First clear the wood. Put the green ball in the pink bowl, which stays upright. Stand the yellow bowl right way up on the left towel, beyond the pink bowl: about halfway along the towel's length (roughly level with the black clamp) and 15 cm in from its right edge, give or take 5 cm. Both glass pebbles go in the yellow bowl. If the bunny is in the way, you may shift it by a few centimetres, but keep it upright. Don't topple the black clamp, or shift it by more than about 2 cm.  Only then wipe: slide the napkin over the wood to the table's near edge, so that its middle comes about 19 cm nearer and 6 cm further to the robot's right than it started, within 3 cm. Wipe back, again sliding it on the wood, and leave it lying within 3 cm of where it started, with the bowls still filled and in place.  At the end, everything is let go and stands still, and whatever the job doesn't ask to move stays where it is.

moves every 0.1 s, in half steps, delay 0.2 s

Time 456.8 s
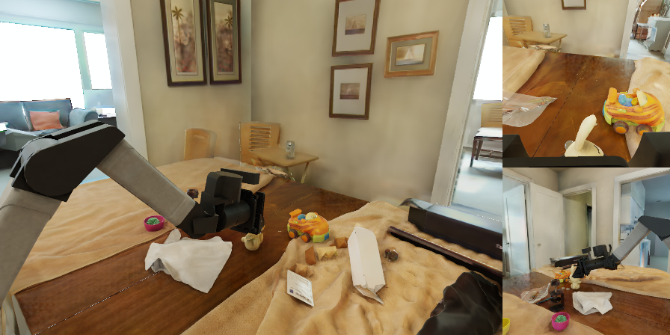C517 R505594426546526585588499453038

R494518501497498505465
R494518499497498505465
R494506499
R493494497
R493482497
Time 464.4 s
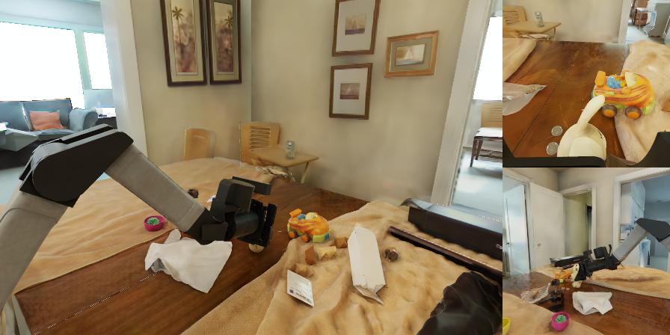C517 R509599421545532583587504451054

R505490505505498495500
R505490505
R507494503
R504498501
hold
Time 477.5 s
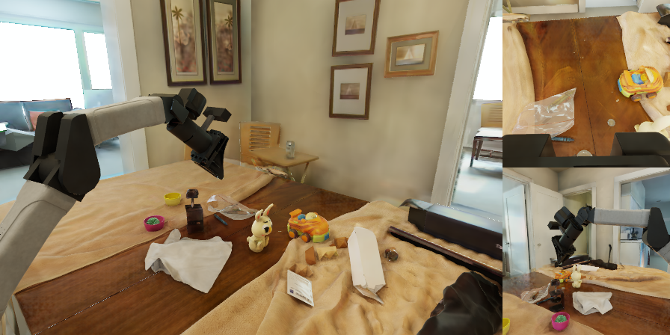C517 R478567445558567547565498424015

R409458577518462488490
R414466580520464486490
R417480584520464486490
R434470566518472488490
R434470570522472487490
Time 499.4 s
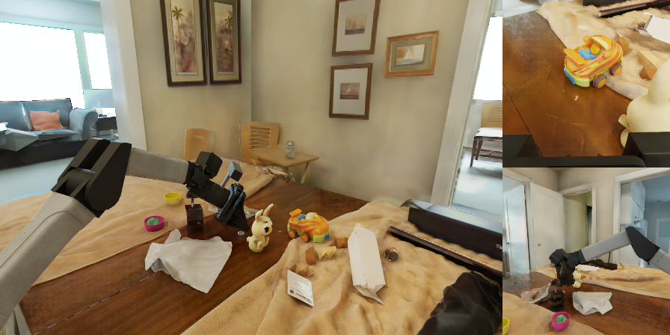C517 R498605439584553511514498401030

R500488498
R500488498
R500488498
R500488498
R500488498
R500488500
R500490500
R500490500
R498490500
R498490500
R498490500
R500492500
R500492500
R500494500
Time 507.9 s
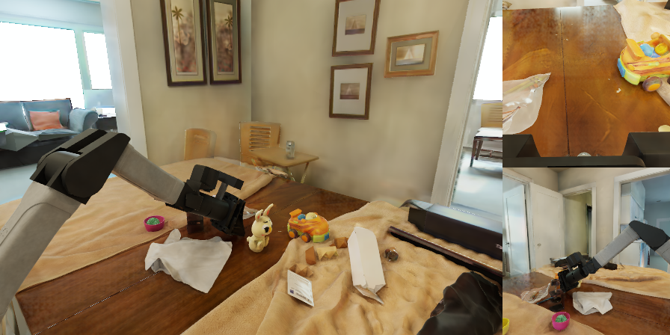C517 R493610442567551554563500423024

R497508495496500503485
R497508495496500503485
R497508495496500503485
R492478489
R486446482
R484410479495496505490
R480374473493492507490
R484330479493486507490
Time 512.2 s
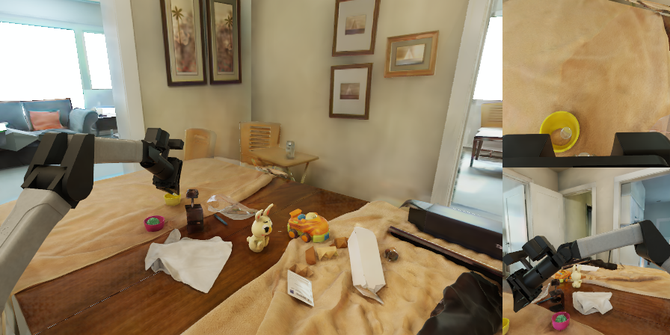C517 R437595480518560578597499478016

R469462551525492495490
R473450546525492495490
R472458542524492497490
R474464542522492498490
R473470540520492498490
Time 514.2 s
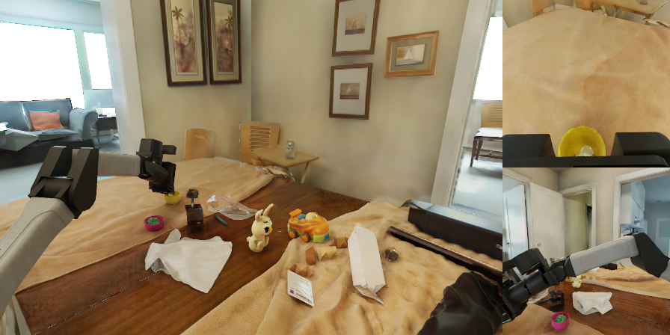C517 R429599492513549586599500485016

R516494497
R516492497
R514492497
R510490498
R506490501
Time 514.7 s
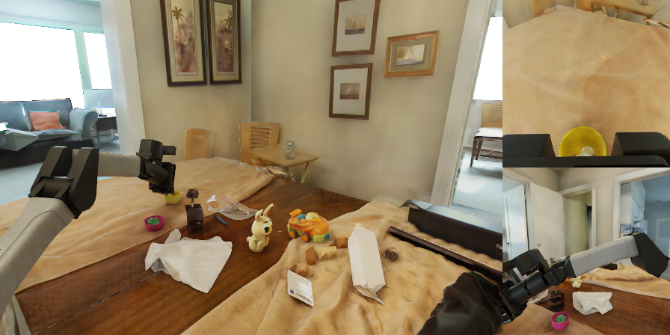C517 R429600492513549586599500485016

R500490502
R498490500
R498490500
R494490511
R490490522504500497490
R489496527
R487516517
R488546502492498500490
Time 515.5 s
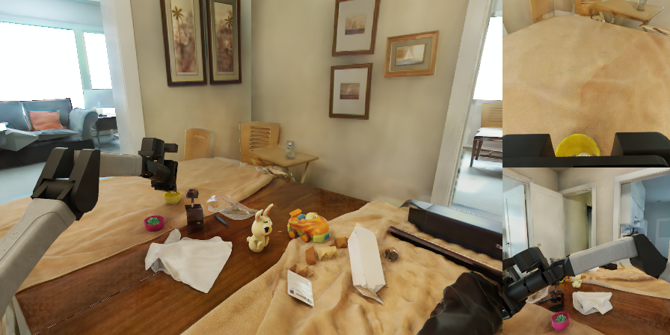C517 R431596494514545588599500484016

R487562495488498500490
R486558493488498500517
R486552493488500500517
R489548494490500500516
R487544495490500500500
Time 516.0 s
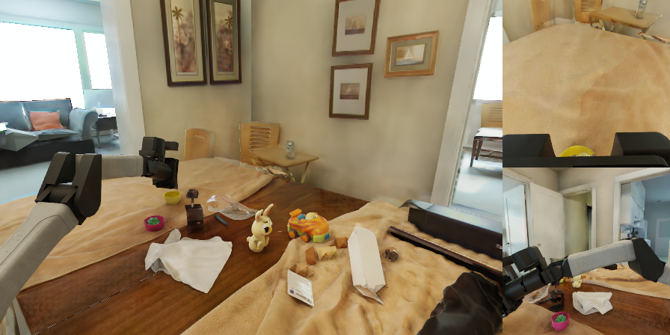C517 R431596496514543589599500484025

R487544495490498502500
R487544495490498502500
R487540495490498502500
R489528496492500502500
R491488494
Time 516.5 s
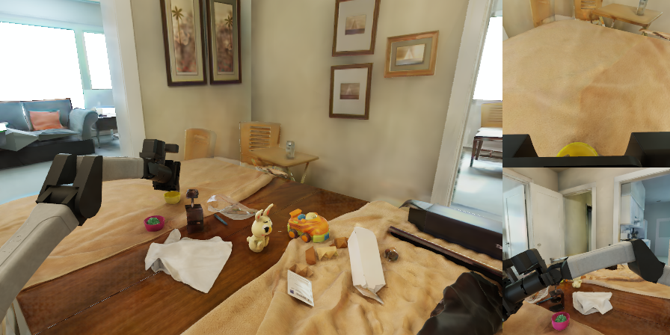C517 R431599496514544589599500484032

R492458489
R494446471494502501500
R503434455494504501500
R512432428492510502491
R520420416494514501491
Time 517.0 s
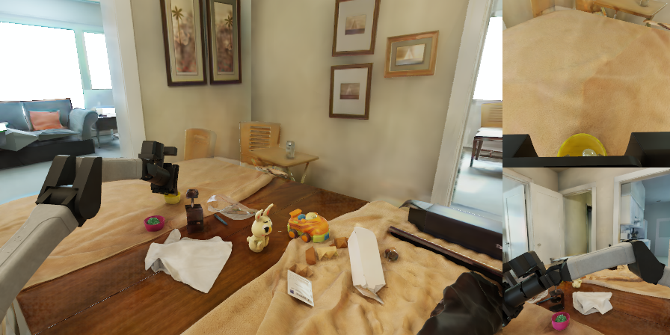C517 R429602494513549586599499485032

R526414413498518502500
R526408446508514500505
R529408449512516500493
R532412445512518500493
R536418425510520500500
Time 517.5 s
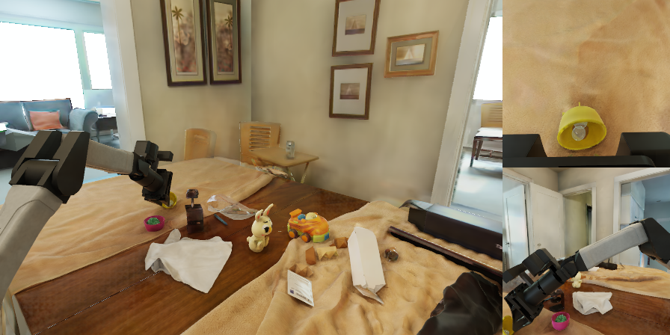C517 R428604476515562577598499481022

R537412452514518499500
R542406455518520498494
R543408451518520498494
R539418429512522500500
R537420452514518499500
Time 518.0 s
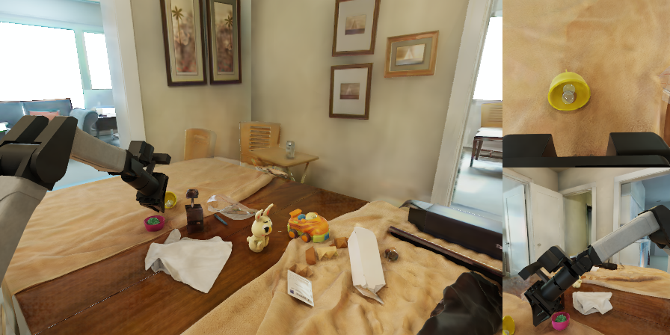C517 R429603462519567571597498475011

R542420453516518497500
R544430442514520499500
R546438424510522500500
R544438444512518500500
R548440445512518498494
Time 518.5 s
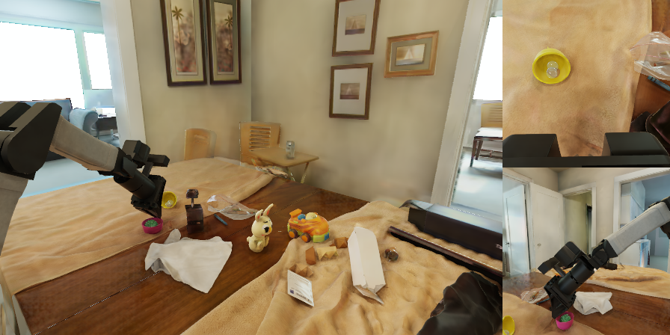C517 R431601447524570567595498468011

R551444441510518498494
R555448426510520498500
R550442445512518498505
R555444448512516498500
R559446447512516498500
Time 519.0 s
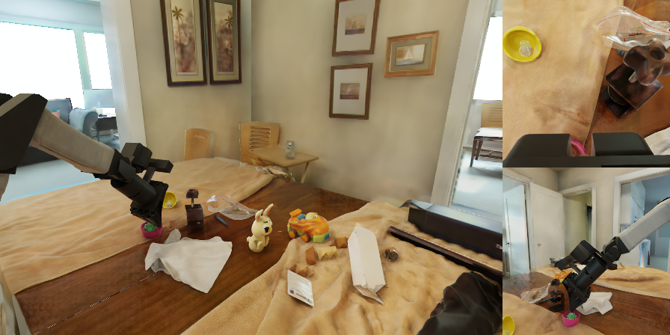C517 R437601433528573562592498461000

R566454432510516498500
R555454446510512498500
R558454452512510498500
R558456454510506498500
R566460444510506498500
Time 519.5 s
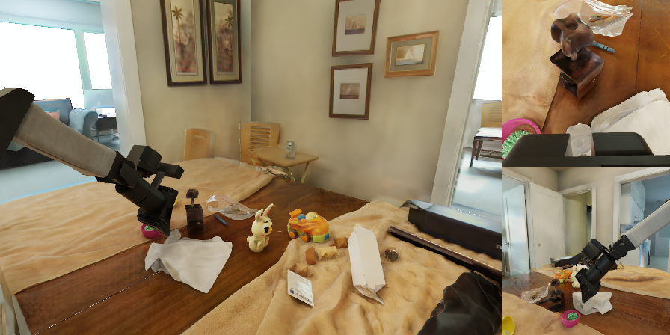C517 R447601421535574557587497451000

R553458459510504498500
R546470464508502498500
R538478474506500499500
R530482478
R527492482502500502500
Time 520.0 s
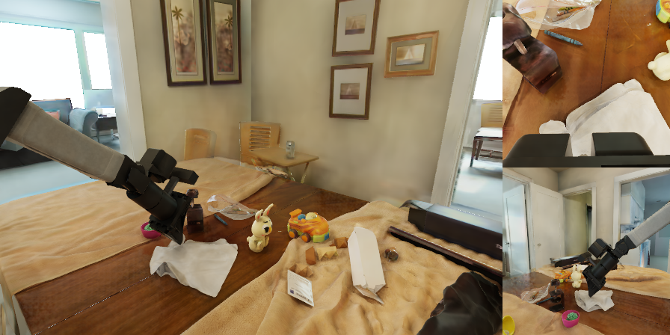C517 R457601412537576554584498446000

R516502491500498502500
R509508496
R509512496498498502500
R510516498
R509522496497498505500
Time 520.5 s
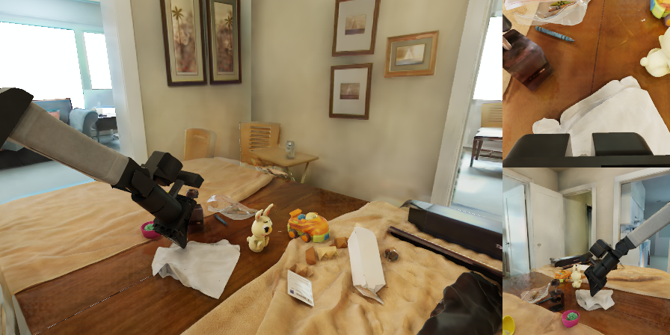C517 R460602410537576553584498445000

R509524496495498505500
R509526496495500505500
R507532495493500507500
R506530491493500507500
R504530489493500507500
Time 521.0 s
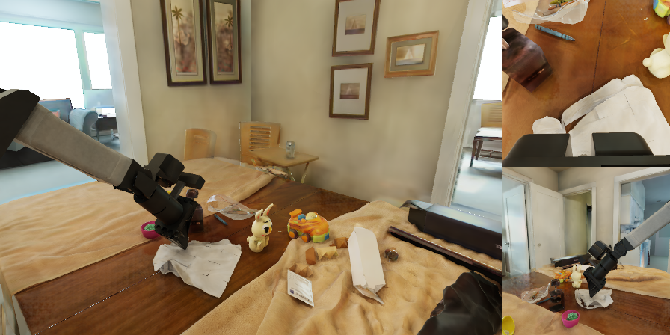C517 R460604411536577553584498446000

R503530485493500507500
R503530485493500507500
R501530485493500507500
R501530485493500507500
R501530485493500507500
R501530485493500507500
R501530485493500507500
R501530485493500507500
R501530485493500507500
R501530485493500507500
R501530485493500507500
R501530485493500507500
R501510485499500504500
R501492485502500502500
R501474485506500499500
R501456484509500496500
R493434497511500496500
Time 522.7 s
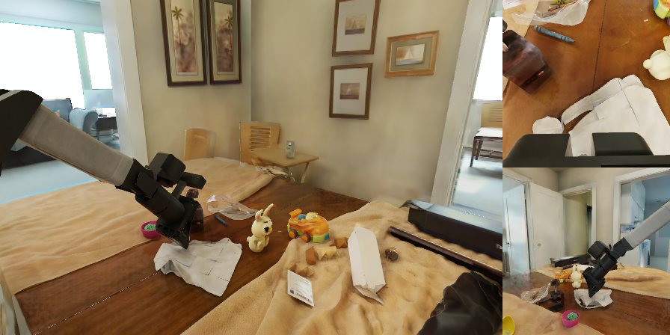C517 R460604412536577553584498446000

R486414513513500493500
R488386543513500493500
R492358573515500493500
R503370565517502493500
R537408531511506496500
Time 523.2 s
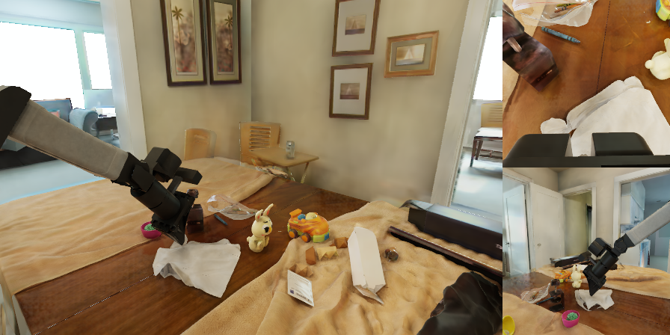C517 R458598413535576554585498447000

R560462486498508502500
R580478472493508504500
R588486460496504503500
R580492453
R566502450
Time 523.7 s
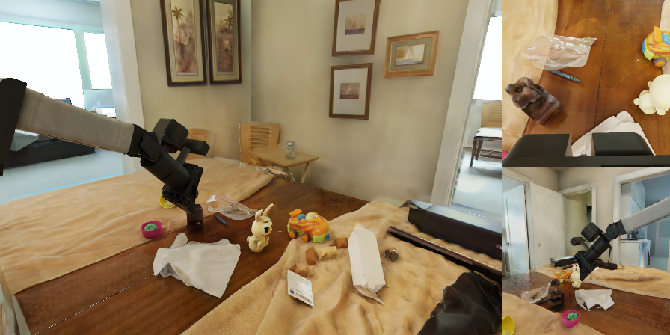C517 R466585420539573557583499445000

R527522452502494500500
R491544455504494499500
R468546462505492497500
R468520482511494494500
R484482509520494486500
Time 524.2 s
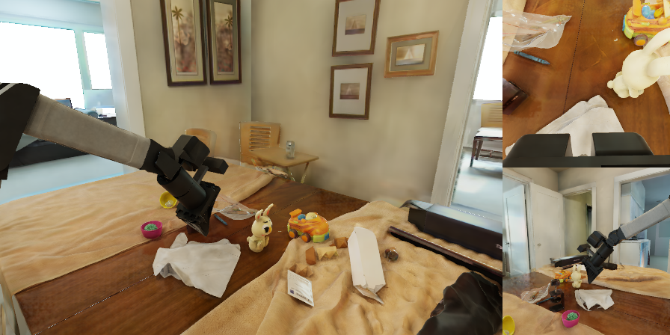C517 R472597407536579550582499443000

R496460529525496483500
R504464532522498485500
R511474526514500489500
R515482522511500492500
R516488517509500494500
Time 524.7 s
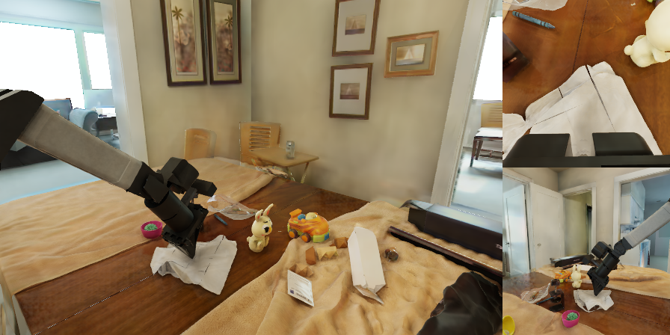C517 R466605404533580550584499446000

R515494515507500495500
R515498515505500497500
R515502513
R515506511504502497500
R512510510502502498500
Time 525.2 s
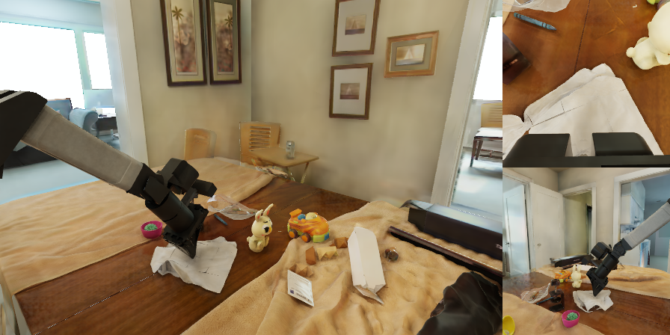C517 R466606405533580551584499446000

R510510508
R509510506
R507508505
R507508505
R507508505
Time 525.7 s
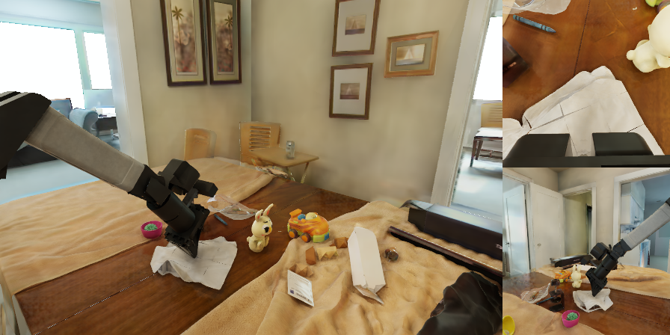C517 R467607406534579551584499446000

R507508505
R507508505
R507508505
R507508505
R507508505
R507508505
R507508505
R507508505
R507484505
R505460505
R505436503
R505416503
R503396504505500497500
R500382502511500494500
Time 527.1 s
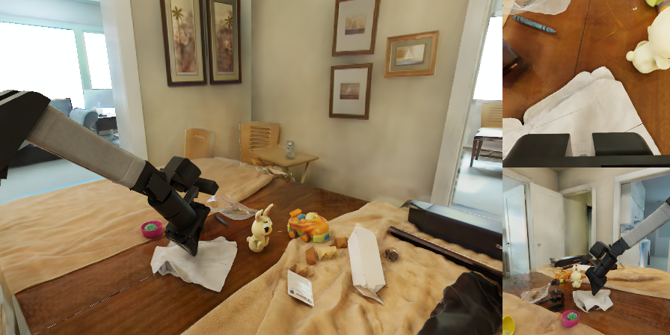C517 R467605406533580550584499446000

R487370507518498488500
R478362513525496485500
R464372532529492482500
R454386546531488482500
R463414540526492487500
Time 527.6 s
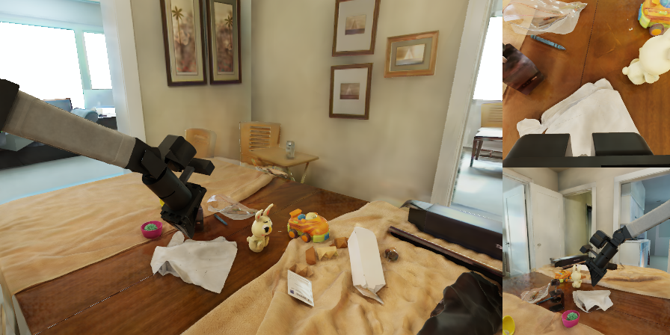C517 R464592407533578553585499448000

R462426546528490486500
R462428553532490485500
R464426554534490485500
R456422564536488485500
R457420570538488484500
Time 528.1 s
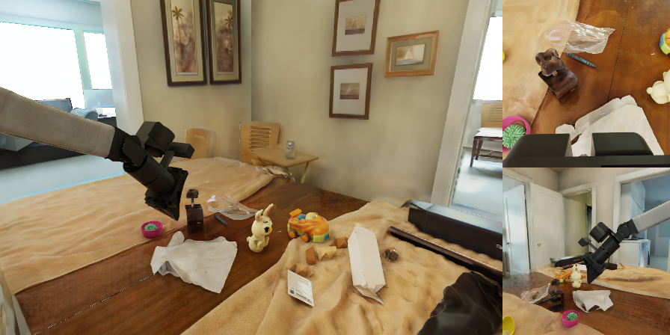C517 R454585416530572563591499457000

R466422564536490485500
R464428566534490487500
R465436570533490489500
R472442565529492490500
R470452573525490493500
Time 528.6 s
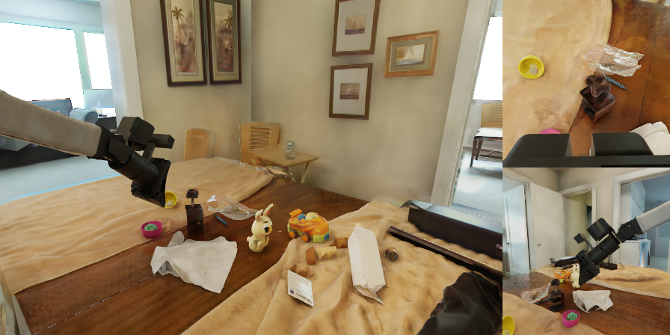C517 R443581427525563573595499469000

R469458582524490495500
R476454576524492495500
R471448581527490495500
R468446586527490495500
R477444578527492495500
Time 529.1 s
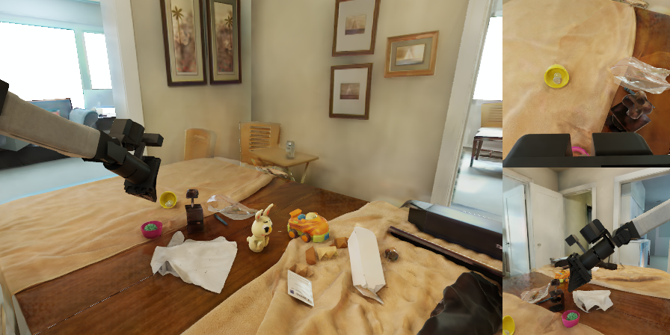C517 R434583437518560578597499478000

R478450582526492497500
R482456581524492497500
R489460588524492497500
R491466587524492497500
R498472580522494498500
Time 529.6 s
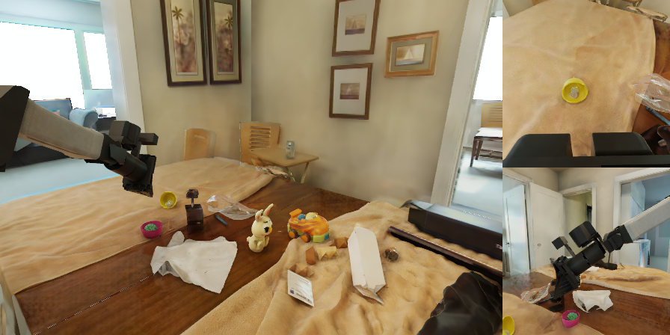C517 R428584450514556582599499484000

R503474577520494498500
R507474576520494498500
R507472576520494498500
R506470572520494498500
R507468564520494498500
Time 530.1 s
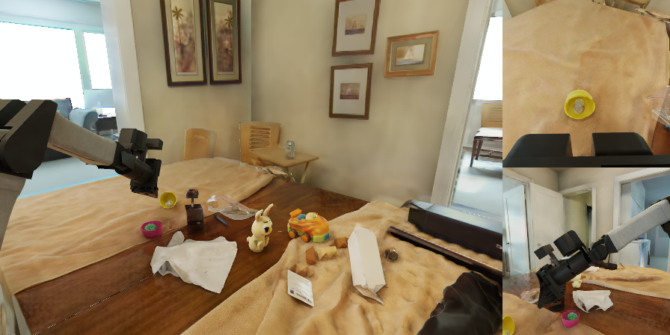C517 R427590461512555583599499486000

R505466556520494498500
R503458544520494498500
R504456542520496496500
R504454540518496496500
R504454542518496496500
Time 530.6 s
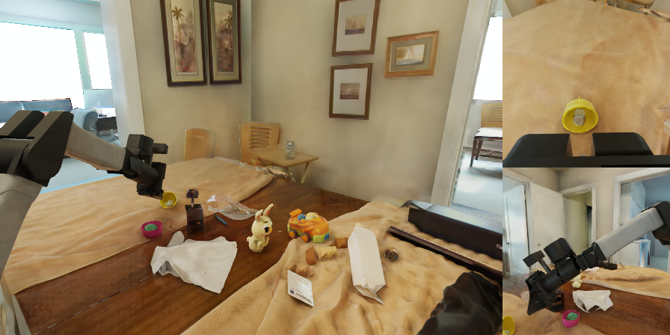C517 R428594468511554583599500487000

R504458542518496496500
R504462538516496497500
R503464536516494497500
R502462532516494497500
R502456528516494497500
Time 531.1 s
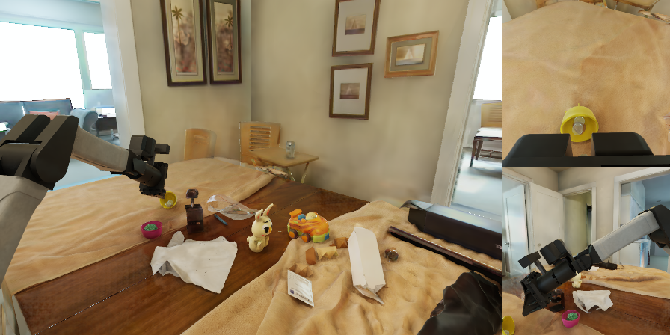C517 R429595472511553584599500487000

R501452526516496497500
R501448524516496497500
R501450524516496497500
R500454522516496497500
R502458520514496499500
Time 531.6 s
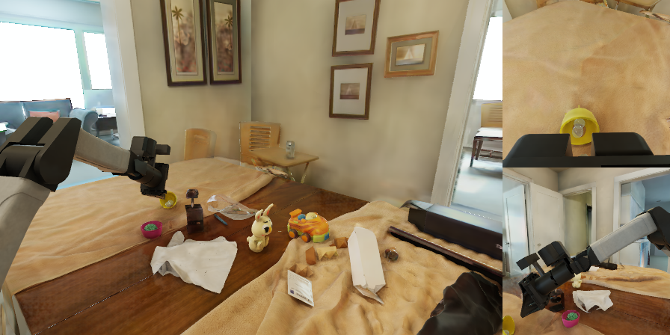C517 R429596473511552585599499488000

R501470514510498500500
R502480508506498499500
R502488502
R502494500
R504496497
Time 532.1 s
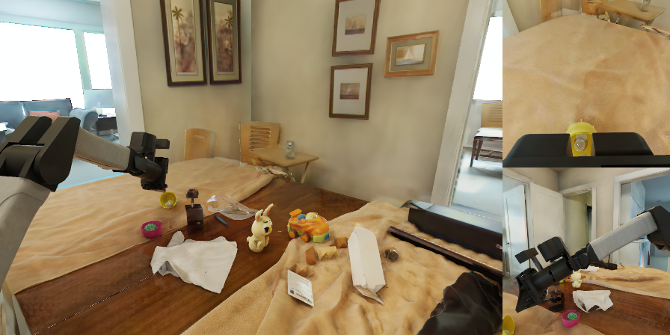C517 R429591476510547588599499489000

R504496497
R502496498
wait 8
R500508502
R500518508
R502528512
R503538516
R504548522
R502558522
R503556516
R502546510
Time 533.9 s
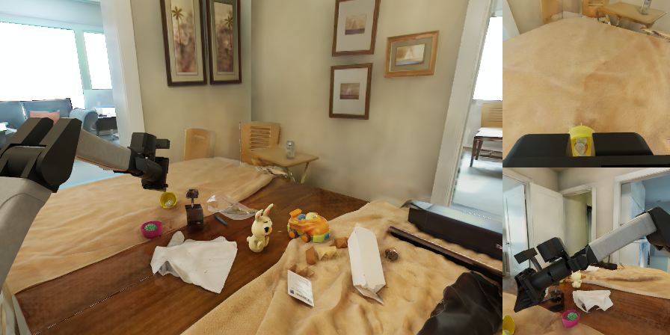C517 R429592478509546588599499490000

R502532520
R504526530
R503526534
R500528529
R498532523494502501500
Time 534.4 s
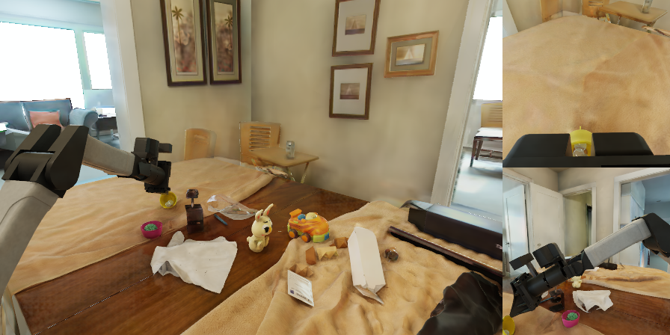C517 R429595482510545589599499490000

R497540517490502502500
R496550513486502503500
R494556509484502503500
R493560507482502504500
R493560505482502504500
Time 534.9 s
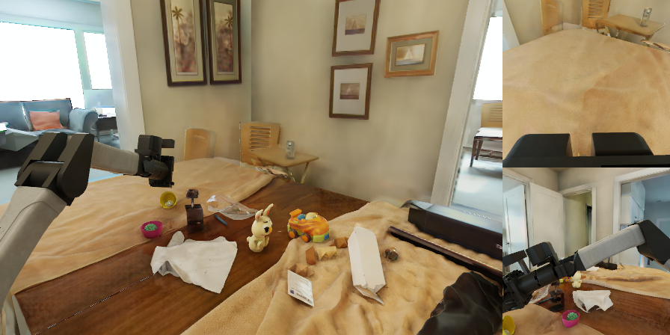C517 R431592489510539591599499490000

R493560507482502504500
R495562507482502504500
R495562507482502504500
R495566503480502504500
R494568501482502504500
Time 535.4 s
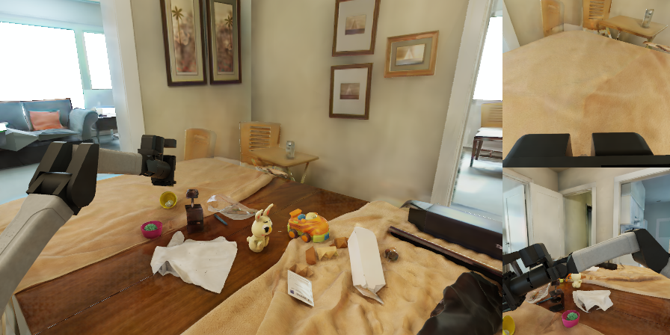C517 R431592495510539592600499490000

R494570499482502504500
R493568493482502504500
R493566495484502503500
R493564497484502503500
R493558497486502503500
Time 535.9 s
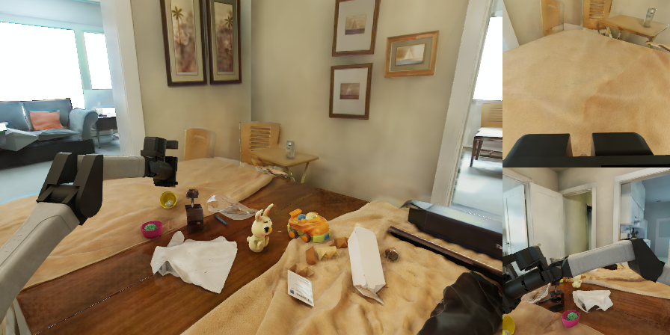C517 R431594498509539592600499490000

R493562497486502503500
R493566495484502503500
R493562495484502503500
R492562489482502504500
R493560485482502504500
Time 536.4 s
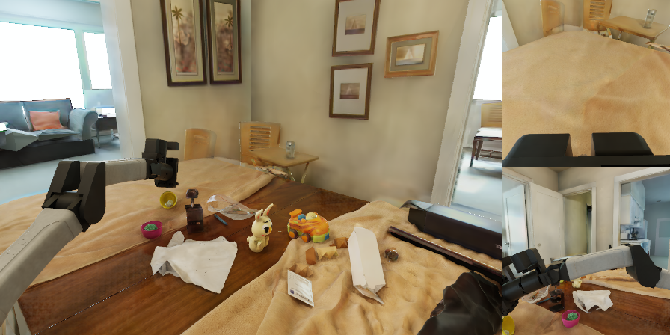C517 R431596500509538592600499491000

R493556485482502504500
R493554487484502503500
R493554487484502503500
R493552487484502503500
R496540489488502502500
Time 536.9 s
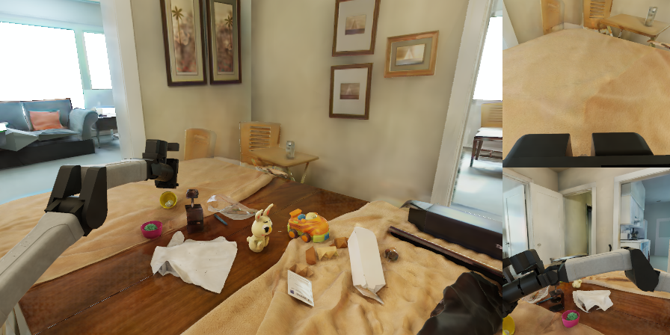C517 R431597500509540591600499491000

R498524492492502502500
R498524492492502502500
R498524492495502503500
R498522492495502503500
R498522492495500503500
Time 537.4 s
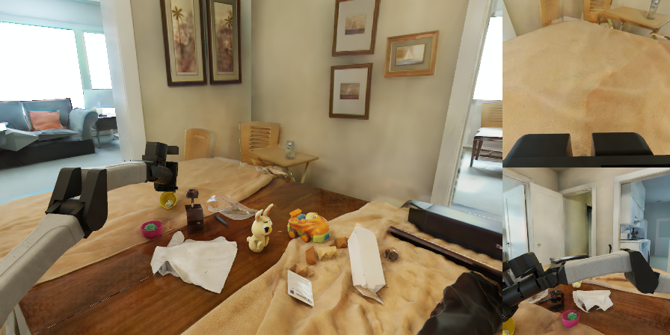C517 R430600499509542590600498490000

R498522490493500504500
R498522490492500502500
R498520490492500502500
R498520492492500502500
R498520492492500502500
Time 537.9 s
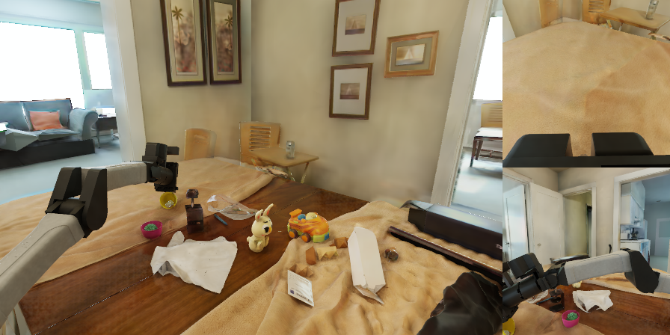C517 R430600500510542590599499490000

R498520492492500502500
R498520492492500502500
R498518492494500501500
R499518494
R499518494
R499516496
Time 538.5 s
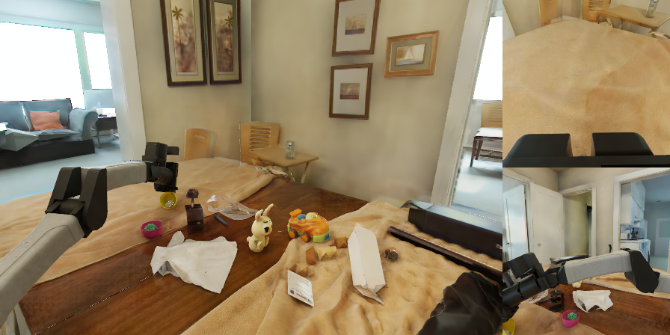C517 R430601499510543590599499490000

R499516496
R499516496
R499516496
R497516496
R499516496
R499516496
R499516496
R499516496
R499516496
R499502496
R499486496500500500500
R499472496502500500500
R499458496506500501500
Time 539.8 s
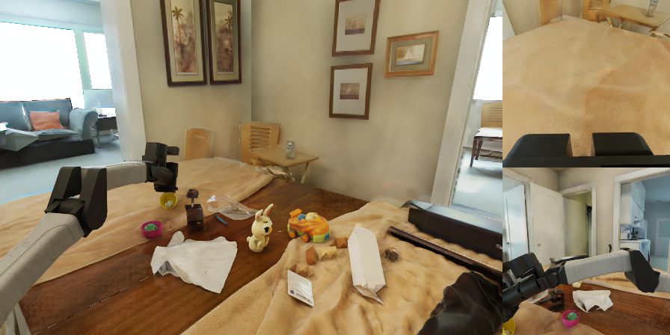C517 R430601499510543590599499490000

R499442496508500500500
R498426500510500500500
R500410500514498497500
R500392498514498497500
R501374496516498497500
